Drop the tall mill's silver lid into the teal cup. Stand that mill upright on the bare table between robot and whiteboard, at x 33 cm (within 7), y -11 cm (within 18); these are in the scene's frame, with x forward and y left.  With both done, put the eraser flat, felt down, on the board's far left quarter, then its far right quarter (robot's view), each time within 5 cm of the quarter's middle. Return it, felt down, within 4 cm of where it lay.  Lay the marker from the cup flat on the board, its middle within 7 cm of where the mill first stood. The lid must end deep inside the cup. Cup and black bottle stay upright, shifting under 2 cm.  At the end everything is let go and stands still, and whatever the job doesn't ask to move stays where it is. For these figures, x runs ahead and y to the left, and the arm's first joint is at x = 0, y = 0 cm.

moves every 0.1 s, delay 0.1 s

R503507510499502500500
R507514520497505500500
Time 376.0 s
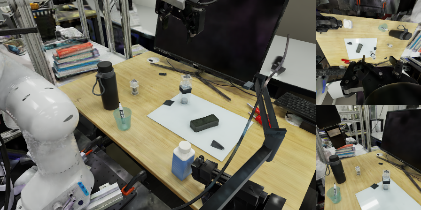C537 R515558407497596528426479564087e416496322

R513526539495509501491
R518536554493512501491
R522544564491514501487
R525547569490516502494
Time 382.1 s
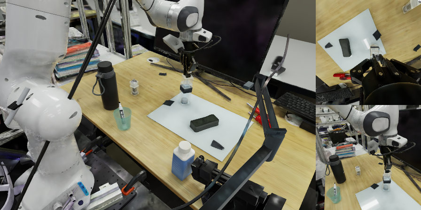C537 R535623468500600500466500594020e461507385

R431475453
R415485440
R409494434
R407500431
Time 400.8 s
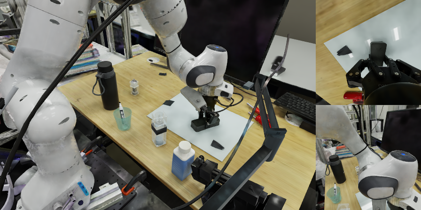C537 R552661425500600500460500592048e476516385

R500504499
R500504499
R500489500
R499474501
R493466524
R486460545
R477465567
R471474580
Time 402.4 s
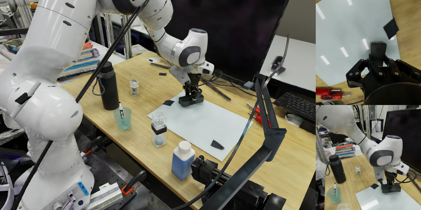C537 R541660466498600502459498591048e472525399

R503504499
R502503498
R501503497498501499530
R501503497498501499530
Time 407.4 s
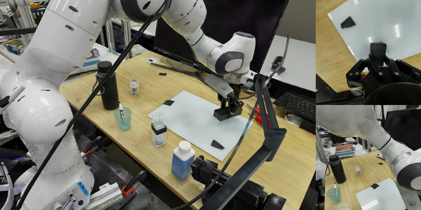C537 R577654431500600499462501592048e485527387

R507525511
R507520511502498499490
R507514510502498499490
R506510509503499499490
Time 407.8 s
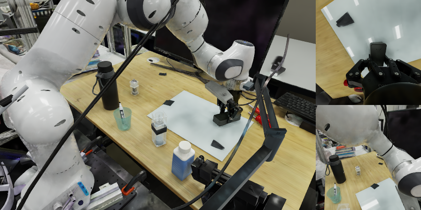C537 R577660431498600498461502592048e487531389

R506506509503499499530
R506505508503499499530
R505505508502498499530
R505505507502498499523
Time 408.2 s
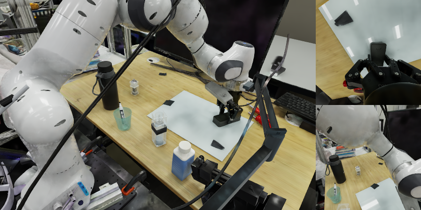C537 R578661432499600498461501592059e488532389

R504505506502499499514
R503505504501499499506
R502503502
hold
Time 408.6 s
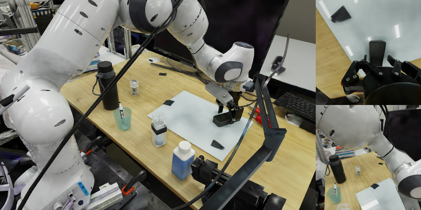C537 R579662433500600499460500592078e488533389

hold
hold
hold
hold
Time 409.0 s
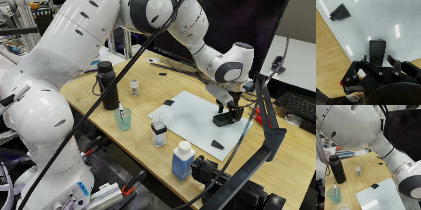C537 R579662434500600500460500592078e489533390

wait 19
R499500499500500500460
R499500499500500500460
R499500500500500500460
R500500500500500500460
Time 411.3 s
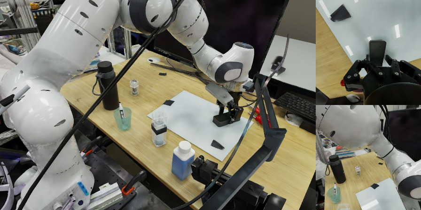C537 R579662434500600500460500592061e488533389

R500500500500500500460
R501500500500500500460
R501501500500500500460
R501501500500500500460
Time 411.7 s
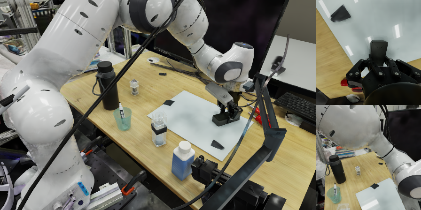C537 R579662434500600500460500592048e488533389

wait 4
R499486500
R498472499
R476465492
R453463484
R430474476
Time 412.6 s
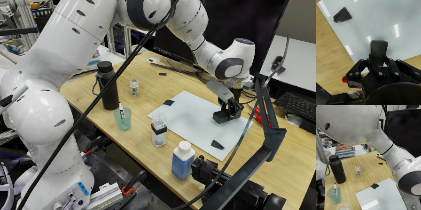C537 R578657434500600501460499592048e486529388

R417485473
R430504476
R447519479
R471522485499502498490
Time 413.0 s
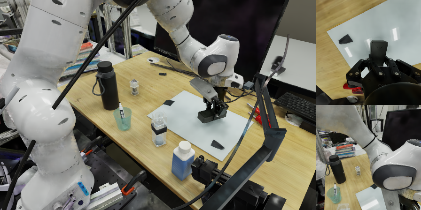C537 R558654428498600500458499591048e477517385

R488521491500503498490
R498517497500503498490
R504515501501503498490
R506512503501503498490
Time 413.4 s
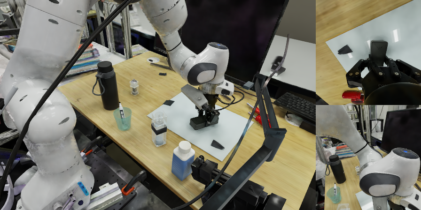C537 R551660425498600499458500591048e476516384

R506510503501503498490
R507507503501503498530
R507505503501503498530
R507504503501503498530
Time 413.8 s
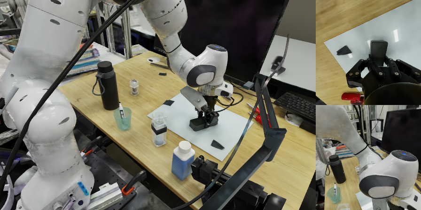C537 R551661425498600499457500591052e476516385

R507504503501503498523
R505505503501503499514
R504504502500502499506
R503503502
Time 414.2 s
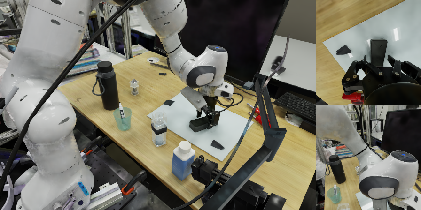C537 R552662425499600500459500591078e477517385

R503501502
R503500502
R502499501
hold
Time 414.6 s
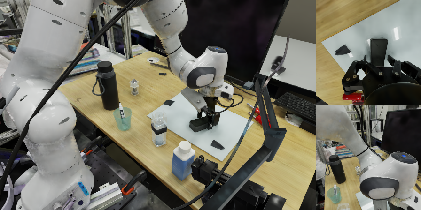C537 R553663426500600500460500592078e477518386

hold
hold
hold
hold
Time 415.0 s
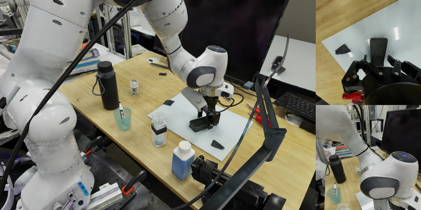C537 R553662426500600500460500592078e477518386

hold
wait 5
R499486500
R499472500
R497450500503493499500
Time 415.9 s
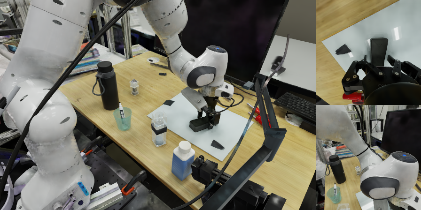C537 R553662425500600500460500592078e476517386

R493432500506485498500
R478429497509476497493
R461433491510470496493
R438449487512466496490
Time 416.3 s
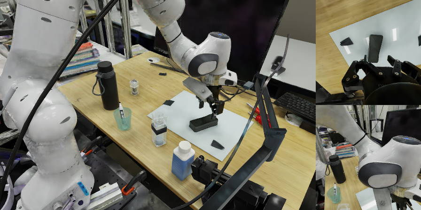C537 R554648428502600504448497586075e471510380

R423462486513465496495
R415471486514464494493
R413475484513464493500
R414475483513464491493
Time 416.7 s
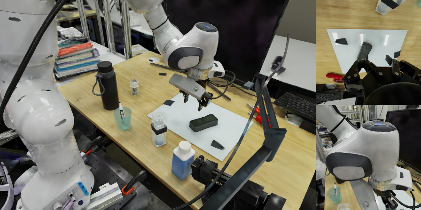C537 R535638427499598518423488563065e459499369

R416474482513464490500
R418473481513465490493
R419473481513465489500
R419473481513465489493
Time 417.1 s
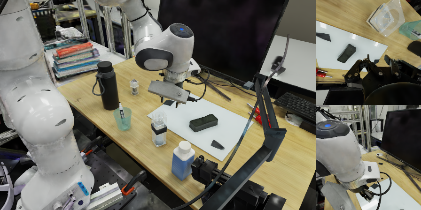C537 R510634426494595530406485531057e444493359

R417473482514465490500
R417473483514465491493
R418473483515465491500
R425481487515466491494
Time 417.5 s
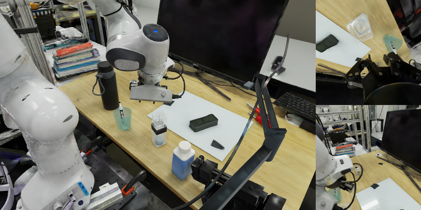C537 R487629424488592538401489496050e429491345

R431489491516467491500
R446508500512477492500
R459526507507485493500e485500525
R475534507503491494500e509495539
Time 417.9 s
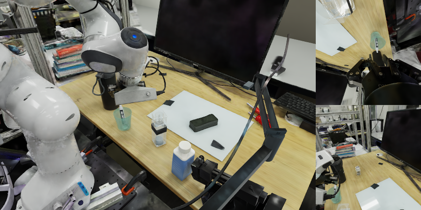C537 R466626425479586547405495468045e417493335

R492536505499496495500
R505528501498498495500
R511518501498499496500
R513511500498499496500
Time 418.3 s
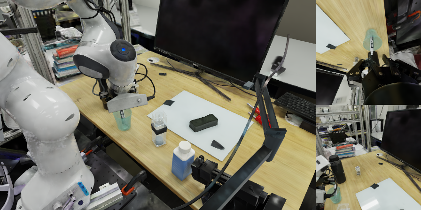C537 R458634427478585547407497463045e419492342

R513506499499500495500
R514503497499500495500
R513502496499500495500
R510502496499500496500
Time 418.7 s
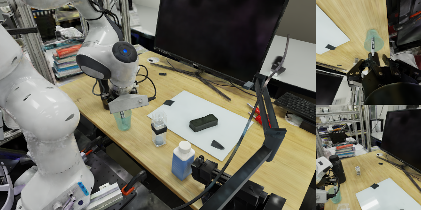C537 R459635428478586547407497462045e422492346

R507502497
R503501498
hold
hold
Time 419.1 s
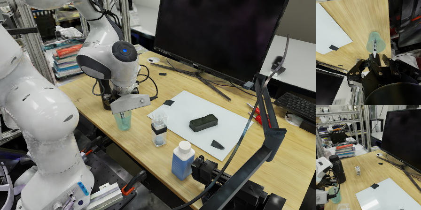C537 R461636427481587546407500462045e422492346

hold
hold
R502507503500500500490
R503515506500499500490
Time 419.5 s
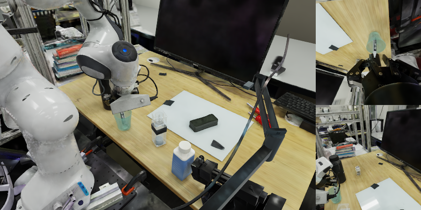C537 R461636427481587546407500462044e422492347

R502519508500499500486
R500522510499500501494
R499520509499500501492
R498517509
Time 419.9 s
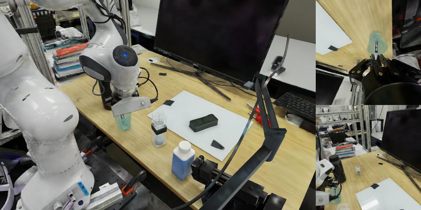C537 R462640428481586547408500462028e426491352

R499511506
R500506504
R500502503
hold
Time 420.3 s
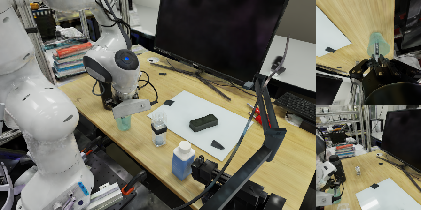C537 R461643430480587546408499462025e431492358

R501497501
R500496500
R500496500500500500475
R499496500500500500475
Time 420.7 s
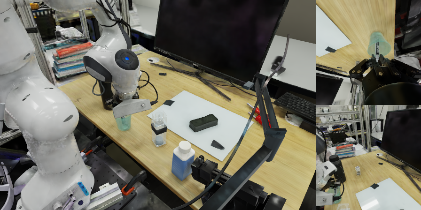C537 R461643430481587546408500462024e432492358

R499496500500500500477
R499496499500500500486
R499496499500500500486
R499496499500500500486
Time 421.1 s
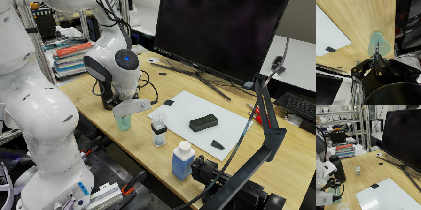C537 R461643431481587546408500462014e431492358

R499496499
R499496499
R499497499
R499498499
R498485498
R497473497
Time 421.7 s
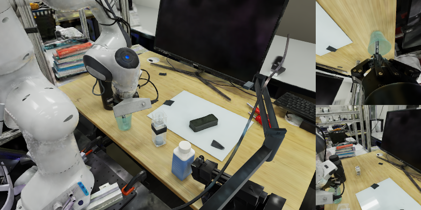C537 R462642431481587546408500462014e430492356

R497452498
R496436498
R505428502493503498490
R514426504484506496490
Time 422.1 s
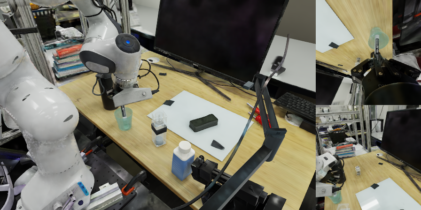C537 R462631432480588543408499461014e421492347

R535452515478509494490
R553479527475510494490
R565506540475510496490
R569526549476509501490
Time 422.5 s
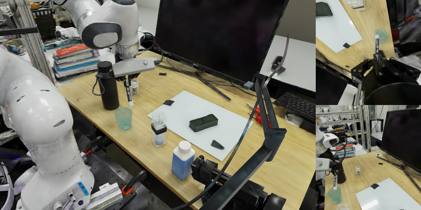C537 R472615434494596526405503468014e409495341

R570538557477508504490
R571543563479508506490
R571543566480508507490
R571542567481509507490
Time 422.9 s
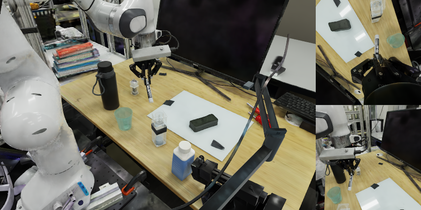C537 R492620444505600499403504475014e431493361

R572542565480510506490
R574544562479510505490
R573547560477510504490
R568548556477509503490
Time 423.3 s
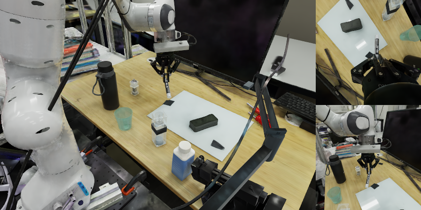C537 R513626459505598480401502483014e463505377

R551544544482507503490
R547552541482508501490
R533543529487506501490
R529550523485506501490
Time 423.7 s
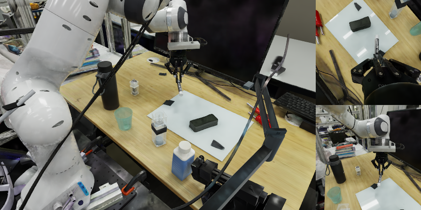C537 R527635471505593463400501490014e477526395

R520551516486505502490
R514561511486504502490
R508570507488503502490
R504566503491502502490
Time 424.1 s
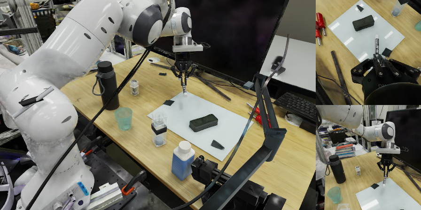C537 R533643475504588452400502495014e479544406

R501558501494501503490
R500546498495500503490
R500536497496500503490
R499527495497500503490
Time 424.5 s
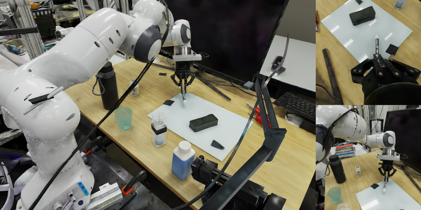C537 R534655477504586449400503497014e478558412

R498523495497499504490
R497521494497499504490
R496520493497499504490
R495521493496499504490
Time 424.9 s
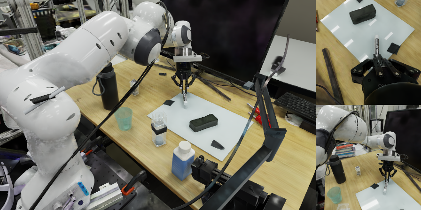C537 R535656477504586449400503498014e478560412

R494522492496498504490
R495521494497498504490
R496517496498498504490
R497510498
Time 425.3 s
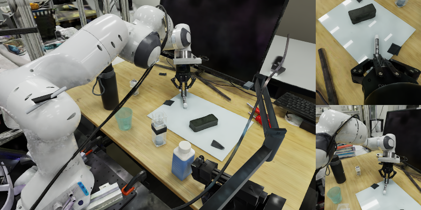C537 R535660476503584446400502497014e478563413

R499502500
hold
hold
hold
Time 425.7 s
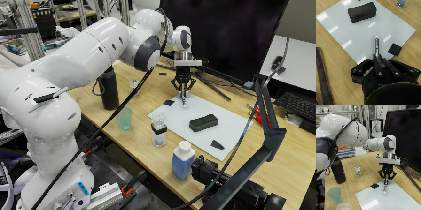C537 R534661475502584446400500496014e477566413

hold
hold
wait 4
R499501500501501500528
R499501500501501499528
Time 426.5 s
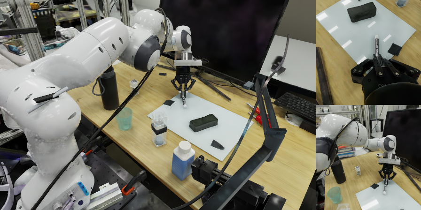C537 R534661475502584446400499496014e478566413

R499501500501501499528
R501499499500501499519
R501483501500501499511
R501469503
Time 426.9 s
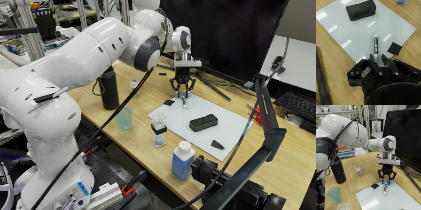C537 R534662476501584446400499496041e477566413

R501446505
R500426505
R499424502
R498431500
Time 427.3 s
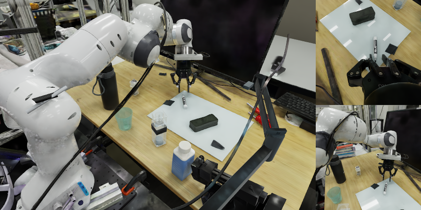C537 R535651478501585448400500498042e477562413

R498454498
R498474496497498501500
R498489495497498501500
R499495495497498500500
